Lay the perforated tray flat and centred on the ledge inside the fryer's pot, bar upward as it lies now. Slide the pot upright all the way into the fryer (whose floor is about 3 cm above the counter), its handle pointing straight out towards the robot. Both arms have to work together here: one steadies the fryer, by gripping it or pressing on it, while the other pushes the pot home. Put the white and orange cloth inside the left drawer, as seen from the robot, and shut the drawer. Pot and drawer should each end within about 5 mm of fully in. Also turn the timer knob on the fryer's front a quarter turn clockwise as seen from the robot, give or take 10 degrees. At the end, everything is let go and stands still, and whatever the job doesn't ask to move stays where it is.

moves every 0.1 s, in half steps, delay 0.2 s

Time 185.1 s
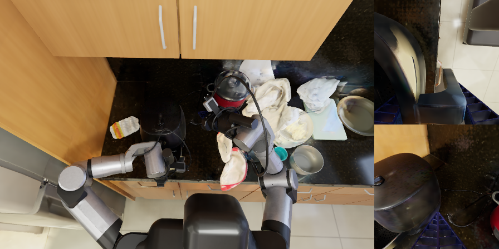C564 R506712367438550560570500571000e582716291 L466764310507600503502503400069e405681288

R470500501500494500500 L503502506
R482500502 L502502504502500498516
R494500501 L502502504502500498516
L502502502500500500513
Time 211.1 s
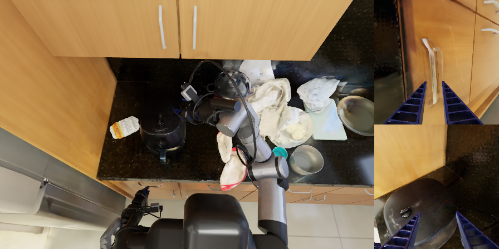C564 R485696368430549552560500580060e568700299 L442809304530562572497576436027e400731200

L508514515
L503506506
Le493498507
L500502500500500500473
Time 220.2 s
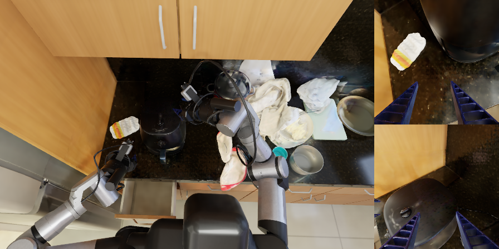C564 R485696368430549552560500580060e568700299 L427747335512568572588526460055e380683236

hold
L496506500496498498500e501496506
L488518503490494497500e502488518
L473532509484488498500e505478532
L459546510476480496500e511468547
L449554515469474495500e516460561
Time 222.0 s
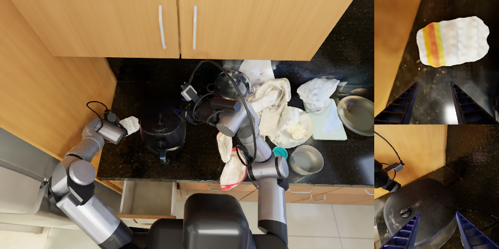C564 R485696368430549552560500580060e568700299 L405763365483592536595505532055e411664285

L517480555512490499500e539508524
L509488533508494499500e523506514
L501496514e509504505
L498498504
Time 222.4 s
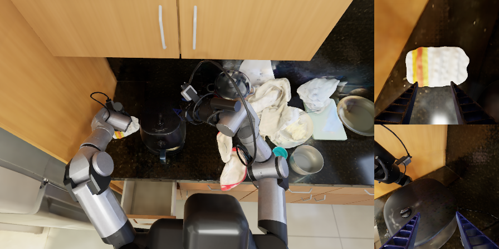C564 R485696368430549552560500580060e568700299 L409759378480589542591500542055e420665292

hold
hold
hold
L498510504500502500488
L497522508500502500488
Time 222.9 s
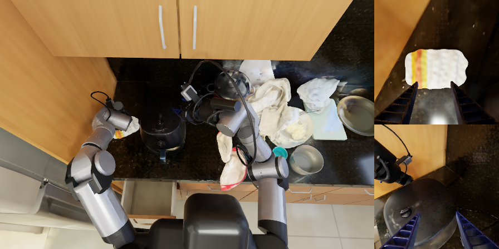C564 R485696368430549552560500580060e568700299 L409759379480588542590500543055e421666293

L497530508500502500493
L499528510
L499524508
L499522508
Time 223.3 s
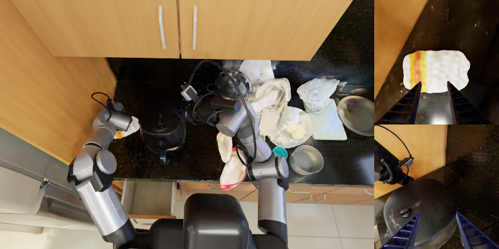C564 R485696368430549552560500580060e568700299 L409763380480588543591500542044e421669294

L499522508
L499522508500502500500
L499518508
L499516506
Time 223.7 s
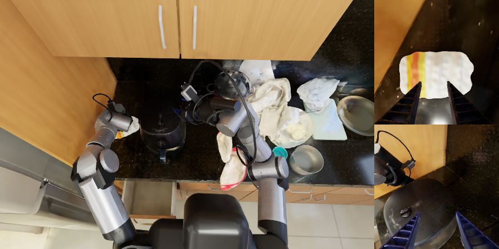C564 R485696368430549552560500580060e568700299 L408768381480588543591500542044e422673296

L501516506
L501512506
L500510504
L500510504500502500500
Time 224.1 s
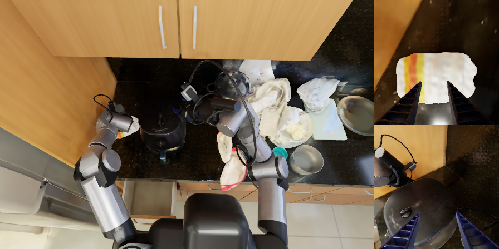C564 R485696368430549552560500580060e568700299 L408771383481588543591500541044e422676297

L500512504e492518501
L500512504e490516501
L500510502
L498508502
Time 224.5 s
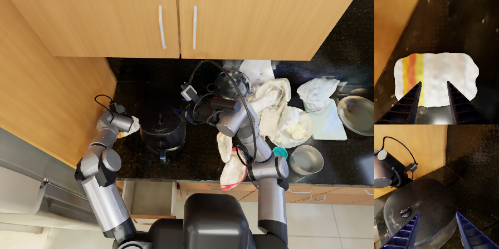C564 R485696368430549552560500580060e568700299 L408773383481588543592501540044e422678298

L498506502
L500508500
L502510500
L502510500
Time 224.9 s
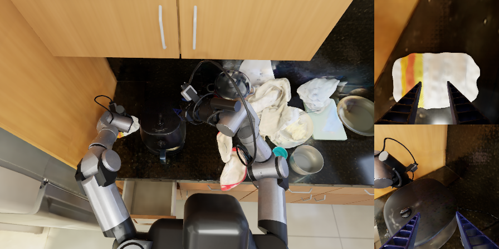C564 R485696368430549552560500580060e568700299 L407774384481588543591500540044e421680298

L502510500
L500512500
L502514498
L502516496
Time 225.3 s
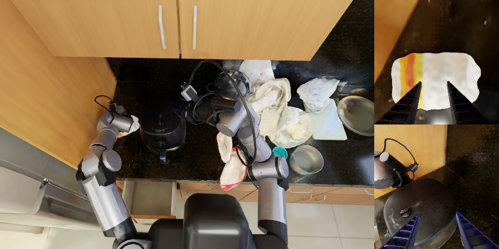C564 R485696368430549552560500580060e568700299 L407775385481588543591500541044e422681298

L501518494
L501520492
L503520490
L503518490e492514499
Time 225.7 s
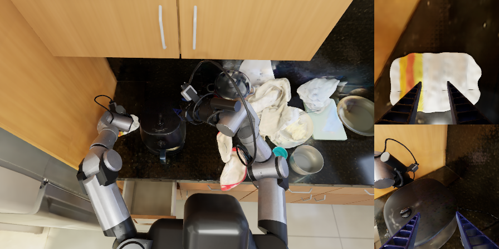C564 R485696368430549552560500580060e568700299 L407775386481587545591499541043e422682298

L503518488e492512499
L503518488
L503518486
L503518486
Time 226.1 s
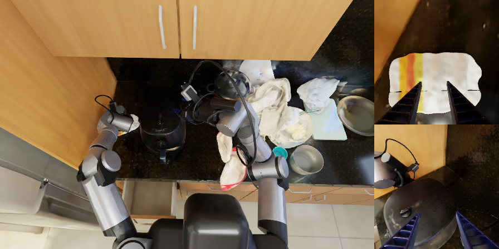C564 R485696368430549552560500580060e568700299 L407775386481587545592499540043e421683298

L503518486
L503518486
L503518486
L503518486
L503518486
L503518486
L503518486
L503518486
L502514484
L502514484
L503514486494500501460
L503516486496500500460
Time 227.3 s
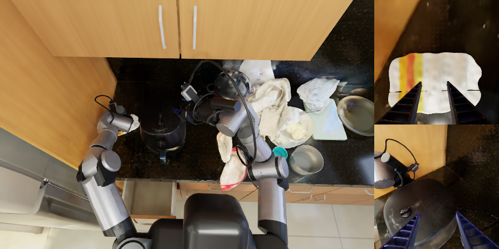C564 R485696368430549552560500580060e568700299 L407775386481587545591499540043e421683298

L503514488496502500472
L501514488496502500482
L501512488496500500482
L501512488496498500482
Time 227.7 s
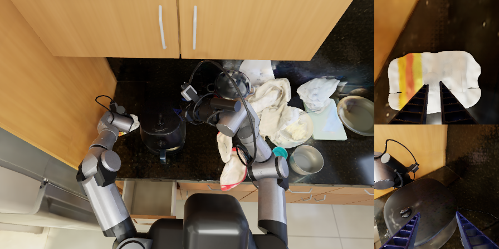C564 R485696368430549552560500580060e568700299 L407776386481587545592500540019e421683298

L501514488
L501514490
L501512490
L499512490
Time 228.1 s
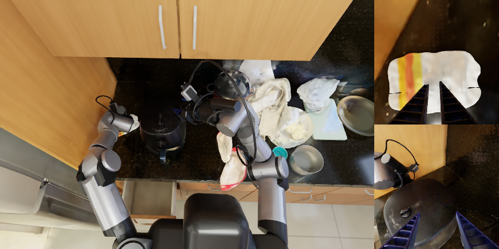C564 R485696368430549552560500580060e568700299 L407776386481587545591500541019e421683298

L499514490
L501514490
L500500500500500500490
hold
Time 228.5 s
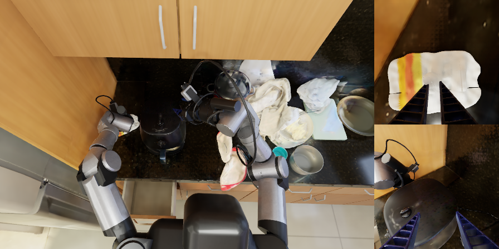C564 R485696368430549552560500580060e568700299 L407776386480587544591500541019e421683298

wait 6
L499478494
L501454490
L501432488
L504422483
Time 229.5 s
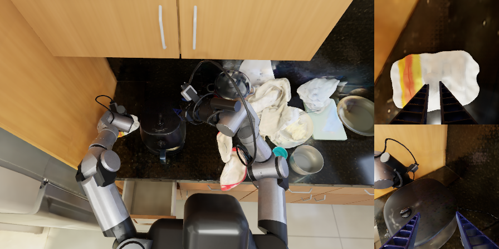C564 R485696368430549552560500580060e568700299 L407773385481588544591500541018e420680297

L506414475
L507408473
L507410473
L510412475
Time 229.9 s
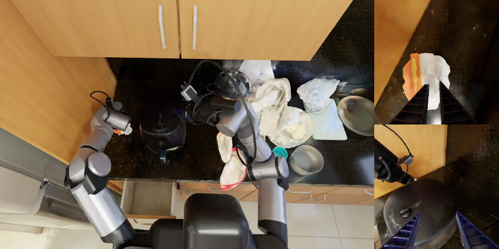C564 R485696368430549552560500580060e568700299 L408758380480588543591500541018e417669292

L507448487
L502482500
hold
L498496502
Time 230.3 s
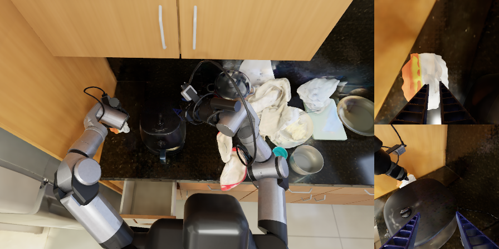C564 R485696368430549552560500580060e568700299 L410745376481588544591500540018e415660286

L498496502
L498496502
L498496502
hold
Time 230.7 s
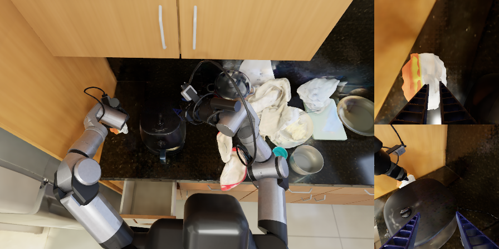C564 R485696368430549552560500580060e568700299 L409745375480588544591500540018e415660286

hold
hold
hold
hold
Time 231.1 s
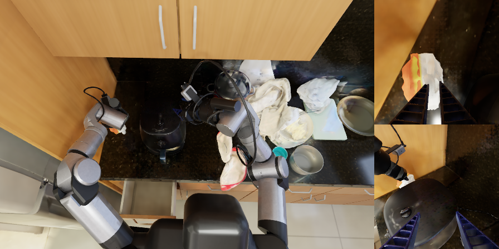C564 R485696368430549552560500580060e568700299 L409745375480588544591500541018e415660286

hold
hold
hold
hold
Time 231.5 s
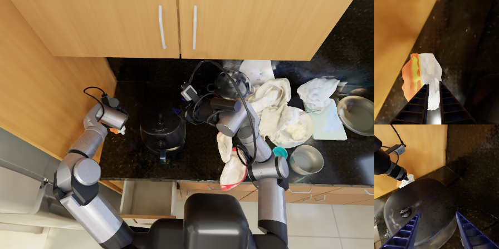C564 R485696368430549552560500580060e568700299 L409745375481588544591500541018e414660285

hold
hold
hold
hold
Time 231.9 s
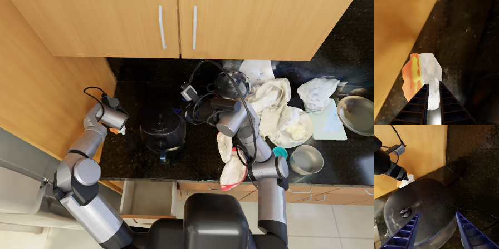C564 R485696368430549552560500580060e568700299 L409745376480588544591500541018e414660285

hold
hold
hold
hold
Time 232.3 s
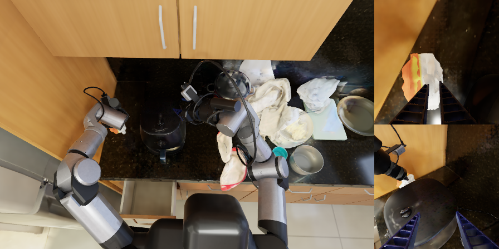C564 R485696368430549552560500580060e568700299 L409745376480588544591500541018e414660285

hold
hold
hold
hold
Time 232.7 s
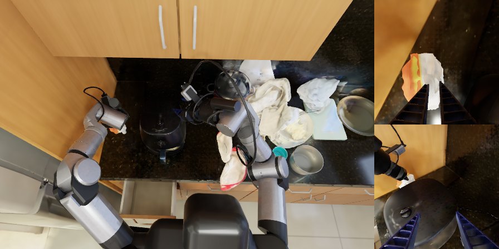C564 R485696368430549552560500580060e568700299 L409745376480588544591500541018e414660285

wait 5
L497498494e498498496
L488494479494504503490e489494487
L476492456488510505490e475490474
L469488433484514506490e462486460
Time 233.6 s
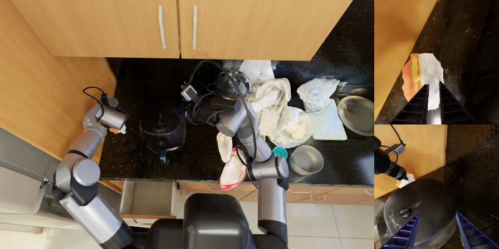C564 R485696368430549552560500580060e568700299 L408744375480588544592501540018e413660284

L467488413480520504490e453486446
L472494394476526502490e445490435
L480500381474534501490e439500428
L495508370474542499490e436514422
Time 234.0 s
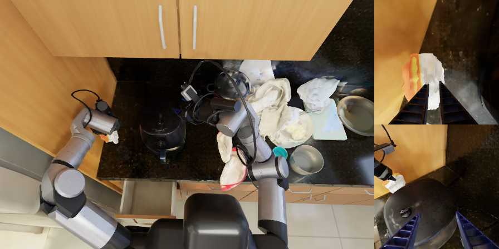C564 R485696368430549552560500580060e568700299 L402742362481591537595507530018e407658277

L513518366473550495490e434530420
L535526366473558491490e436548426
L550528371475566488490e441564433
L565530379481574488490e448578445
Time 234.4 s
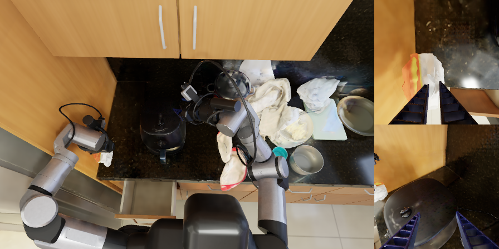C564 R485696368430549552560500580060e568700299 L400743336491597523599510497018e393660261

L576528392487580487490e459588456
L581528402491584487490e469598471
L586526413495588488490e479604488
L579520428501586490490e490598501
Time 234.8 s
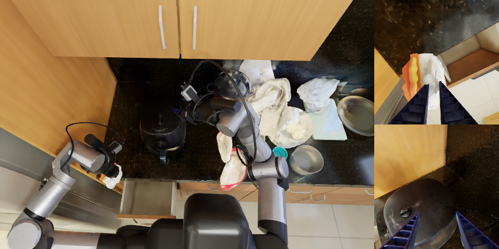C564 R485696368430549552560500580060e568700299 L413750308509599507580497440018e382679248

L571516441505582493490e499592510
L562512454508572495490e506582520
L553508465508564497490e510568523
L542506474510552499490e512554523
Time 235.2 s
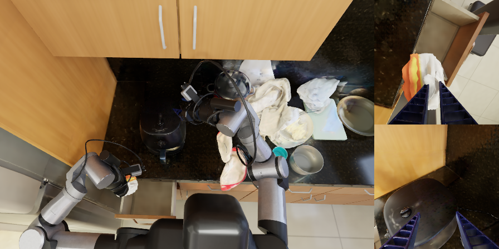C564 R485696368430549552560500580060e568700299 L428754294517599499531494405018e380699248

L530504483508538501490e512538517
L517502490504522502490e507520511
L506500495502510500490e502508504
hold
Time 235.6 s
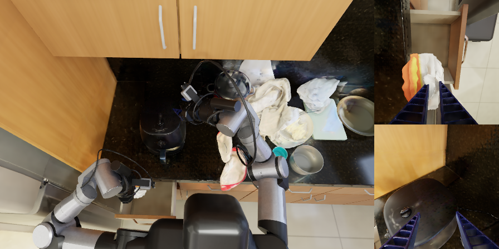C564 R485696368430549552560500580060e568700299 L436755290517598499498500400018e382709252

hold
hold
hold
hold
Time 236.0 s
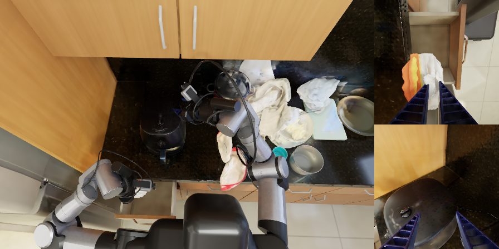C564 R485696368430549552560500580060e568700299 L437755290518598499495500400018e382710252

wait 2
L500510502e500504498
L503534510500496498490e501516494
L506564516498494496490e505530485
L503592514496496496490e508540479
L501612508e509548471
L500622496e512550463
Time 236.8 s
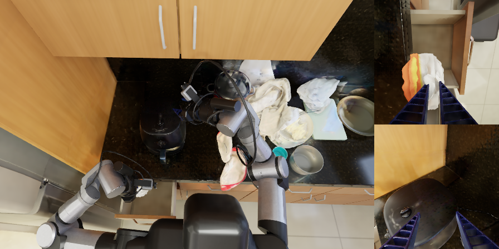C564 R485696368430549552560500580060e568700299 L437764293519598500497501400018e383714250

L498622484498500500490e512546461
L499610474498502502490e512540461
L499586472496504502490e511530471
L502552480e508518481
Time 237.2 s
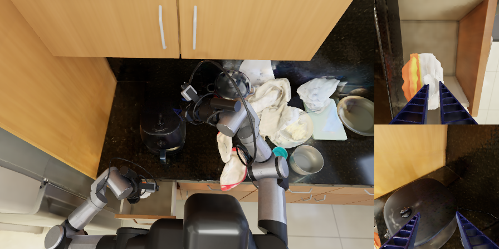C564 R485696368430549552560500580060e568700299 L437788293518598501497501400018e385724243

L501522490e503506492
L500506498
hold
hold
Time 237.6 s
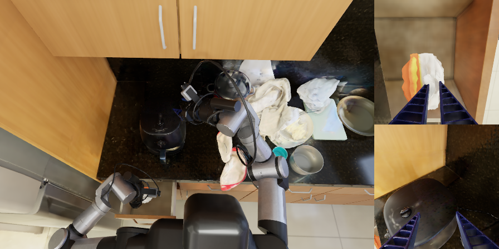C564 R485696368430549552560500580060e568700299 L437798290518598499495500400018e387727240

hold
hold
L498512500
L498524500
L502530498
